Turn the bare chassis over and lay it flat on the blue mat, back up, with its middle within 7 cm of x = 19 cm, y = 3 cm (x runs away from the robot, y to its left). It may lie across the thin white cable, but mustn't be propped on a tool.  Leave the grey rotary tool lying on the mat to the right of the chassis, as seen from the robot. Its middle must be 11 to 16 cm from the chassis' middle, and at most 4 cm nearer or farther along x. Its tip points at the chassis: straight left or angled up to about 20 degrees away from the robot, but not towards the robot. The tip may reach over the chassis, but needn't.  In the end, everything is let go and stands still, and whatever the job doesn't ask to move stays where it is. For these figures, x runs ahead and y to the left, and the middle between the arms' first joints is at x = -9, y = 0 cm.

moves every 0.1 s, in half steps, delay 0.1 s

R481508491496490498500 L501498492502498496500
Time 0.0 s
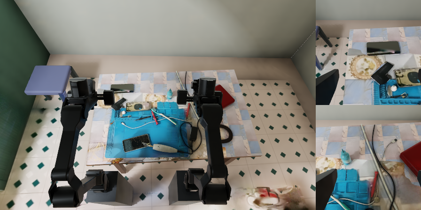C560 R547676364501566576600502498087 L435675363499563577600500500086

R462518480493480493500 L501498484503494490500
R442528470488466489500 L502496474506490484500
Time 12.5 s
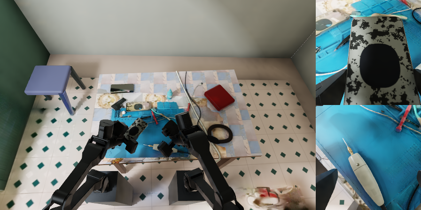C560 R515711321462588528559500581086 L472722331555566551573491433067

R504550488485444469500 L497574507503516515500
R500544490486450476500 L499564506504510509500
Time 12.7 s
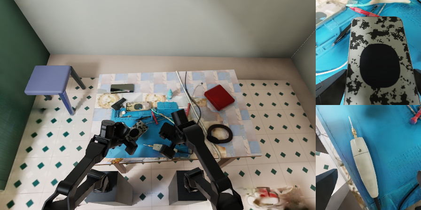C560 R516716320469594516540498591086 L471730332555568549569496428067

R500532493489460484500 L500548503502506503500
R500526493492468489500 L500538500
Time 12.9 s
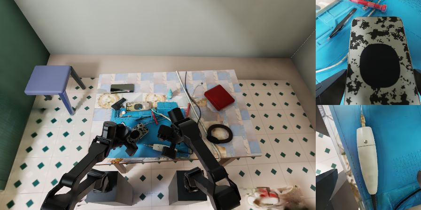C560 R516720319473596507526501596086 L471735332555568548568497427067

R500514497497484495500 L500518500
R500504500 L502504499
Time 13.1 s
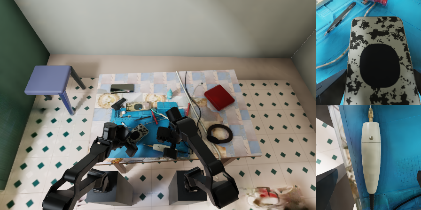C560 R516721318474597503519502598086 L471737332555568548568497426067

hold
hold
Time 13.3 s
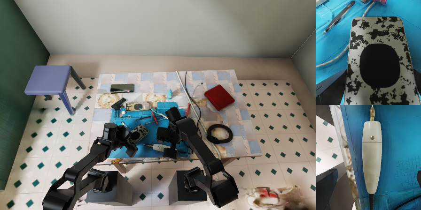C560 R516721318474597504519502598086 L471737332555569548568497426067

hold
hold
R497514500500500500472 L498512501
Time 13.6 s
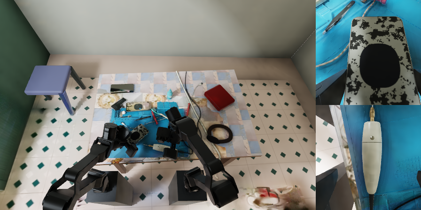C560 R516721318474597504519502598086 L471737332555569548568497426067

R494526499500498500472 L500522500
R492538499499498498486 L500526500
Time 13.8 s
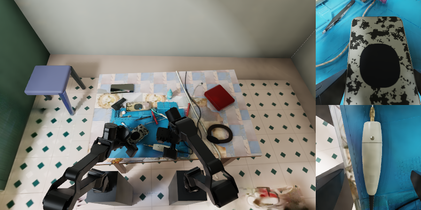C560 R515724318474597503519502598050 L471739332555568548568497426067

R489544498500498500508 L499524498
R484552499 L500516500
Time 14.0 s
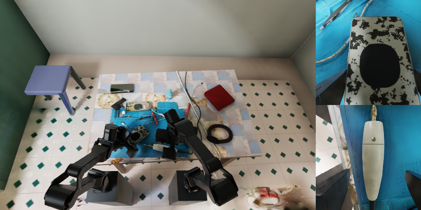C560 R514728318474597503518502598058 L471741332555568548568497426067

R483558500500498500500 L500512500
R486552500 L499506498500500500520
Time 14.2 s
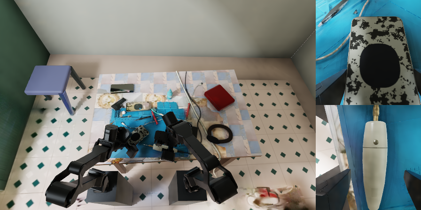C560 R512734318474597503518502598057 L471742332555568548568497426067

R488544501 L499502498501500502520
R493532500 L500500500498500501512
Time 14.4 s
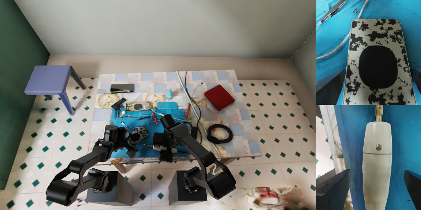C560 R511738318474597503517502598057 L471743332555568548568498426089

R493524500
R497512500500500500469 L491472491497498502500
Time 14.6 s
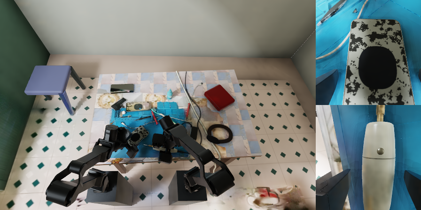C560 R510741318474597503517502598057 L471743332555569548568497427086

R500504500500500500469 L484442484494496502500
R500500500500500500482 L474408477479492505500
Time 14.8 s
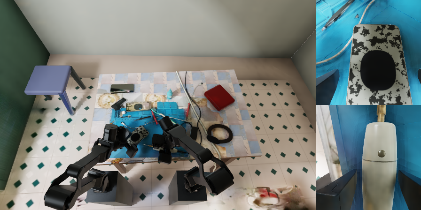C560 R510741318474597503517502598039 L470739332554569548568497427086

R500502500500500500494 L468388471469488507500
R500494500500500500494 L472394473469490507500
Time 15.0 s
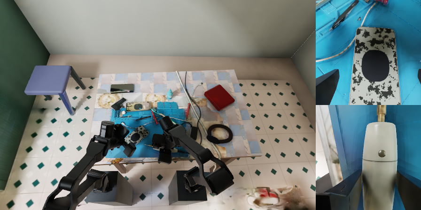C560 R510741318474597503517502598033 L467726328550576541571490431086

R502484499500500500494 L476416476470490506500
R500474500500500500504 L486454488483494504500
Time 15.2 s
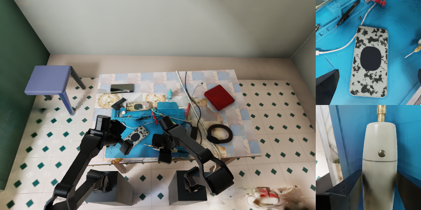C560 R510740318475597502518502598033 L465717326547581536574486434086

R498470501 L497484495494498502500
R498482501
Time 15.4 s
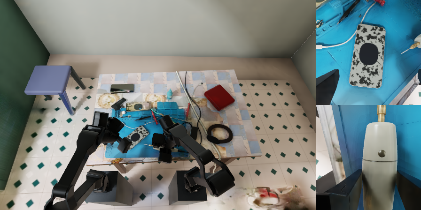C560 R510737318475597502518502598033 L464715326546582534575485435086

R498494501
hold
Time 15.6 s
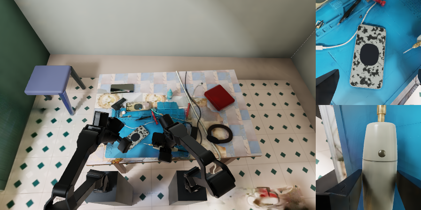C560 R510737318475597502518502598033 L464715326546582534575485435086

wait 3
R495498518
R492496535
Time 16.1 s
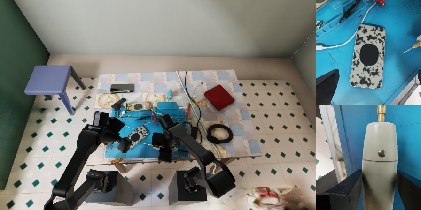C560 R510737319475597502518502598033 L464715326546582534574485435086

R488500550
R486504554
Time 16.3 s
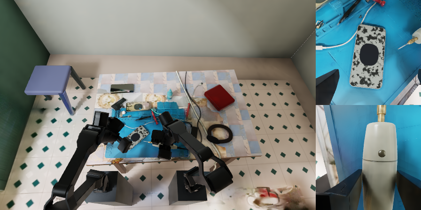C560 R509736323475597502518502598033 L464715326546582534574485435086

R489516544
R492526535
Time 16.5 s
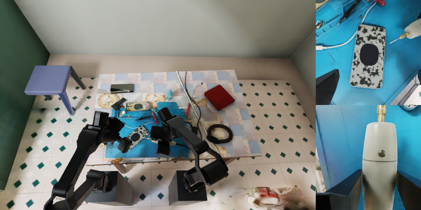C560 R508738329475597503518502598033 L464715326546582534575485435086

R495524518
R497518507
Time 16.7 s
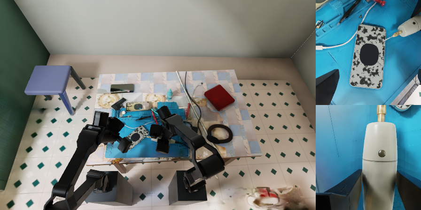C560 R507740331475597503518502598033 L464715326546582534575485435086

R499510498
R502504499
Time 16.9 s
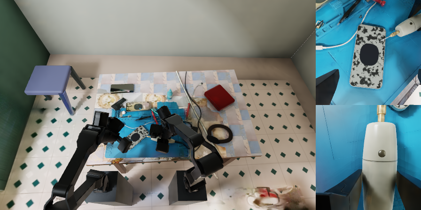C560 R507741331474597503518502598033 L464715326546582534575485435086

hold
hold
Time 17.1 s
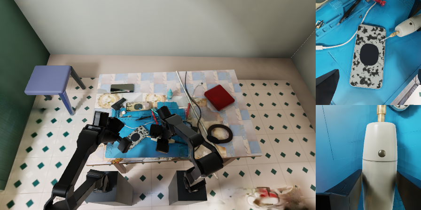C560 R507741331474597503518502598033 L464715326546582534575485435086

hold
hold
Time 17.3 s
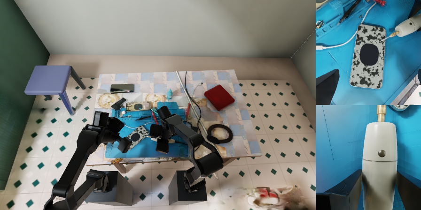C560 R507741331474597503518502598033 L464715326546582534575485435086

hold
R499502498500498500514
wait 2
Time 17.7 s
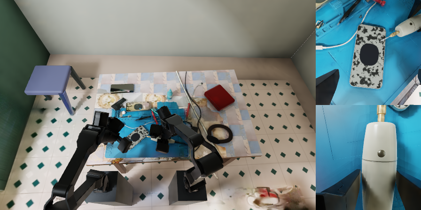C560 R507742330475597502517502599050 L464715326546582534575485435086

R500496503500500500491
R500496503500500500517
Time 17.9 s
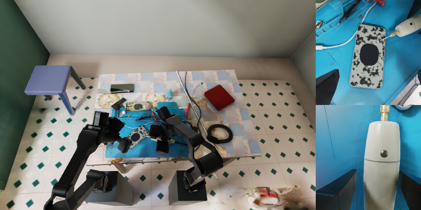C560 R507742330475597502517502599043 L464715326546582534575485435086

R500494503502500499519
R506470498502500499513
